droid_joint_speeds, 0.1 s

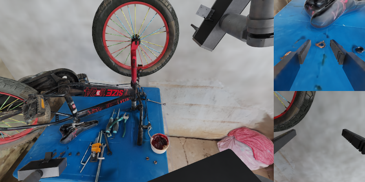R joints 75 71 -47 -114 57 71 41, 583 -424 681, 94 -33 0, -12 -32 94, 92. L joints -78 -100 108 -105 16 45 -3, 598 267 34, 77 -17 -62, -22 -98 0, 39. Torso joints 655. Base. Head -19 38. Camera 135 -19 748, 74 -26 -62, -32 -95 0

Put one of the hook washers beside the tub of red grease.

[0.00, 0.00, 0.00, 0.00, 0.00, 0.00, 0.00, 0.00, -0.09, 0.00, -0.05, 0.26, -0.01, -0.18, 0.00, 0.57, 0.000, 0.000, 0.000, 0.00, 0.00, 0.00]
